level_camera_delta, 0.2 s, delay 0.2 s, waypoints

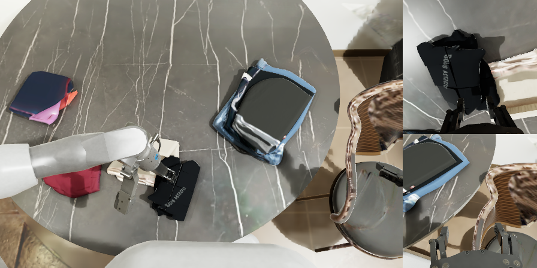R 478 692 208, -25 60 76, 95 1 30, 72. L -104 803 203, 15 99 0, -87 14 48, 36. Camera 880, 0 93 38, 100 0 0

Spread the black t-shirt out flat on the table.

L499506499499499499501
